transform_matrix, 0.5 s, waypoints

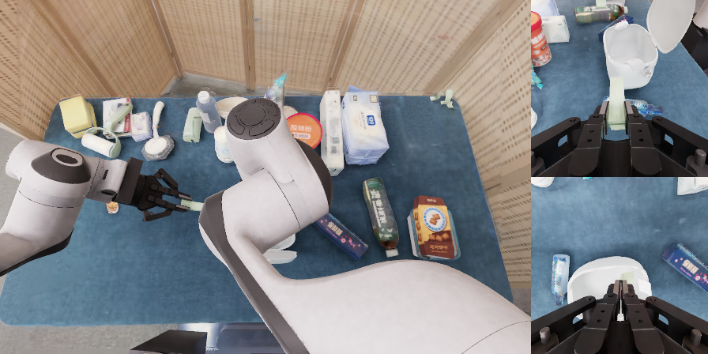R 436 -18 207, -2 -9 -100, -5 -99 10, 1. L 425 200 149, -6 -79 -61, -100 7 0, 17. Camera 253 -11 839, 34 1 -94, 6 -100 1
right matrix: 0.999 -0.052 -0.017 0.436 -0.053 -0.994 -0.095 -0.018 -0.012 0.095 -0.995 0.207; gripper: 0.001
left matrix: -0.047 -0.997 -0.057 0.425 -0.613 0.074 -0.787 0.200 0.789 -0.003 -0.615 0.149; gripper: 0.017

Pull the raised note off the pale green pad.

right matrix: 1.000 0.031 0.001 0.447 0.031 -0.999 -0.015 -0.187 0.001 0.015 -1.000 0.208; gripper: 0.000
left matrix: -0.014 -1.000 -0.018 0.398 -0.874 0.021 -0.485 0.071 0.485 0.008 -0.874 0.198; gripper: 0.000
